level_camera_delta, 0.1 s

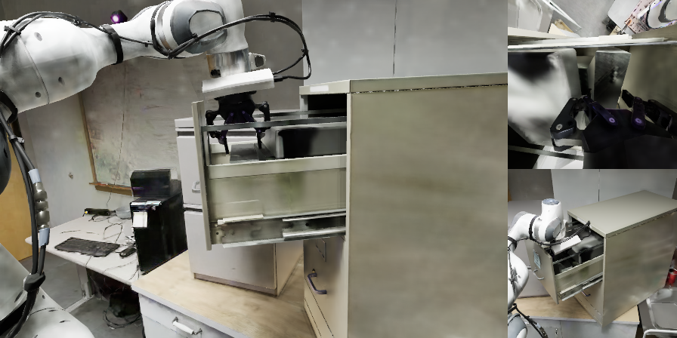R -31 119 729, 9 97 21, -99 10 -6, 72. Camera 750, -1 23 97, 100 6 0

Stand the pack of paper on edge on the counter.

R495532524497500503499
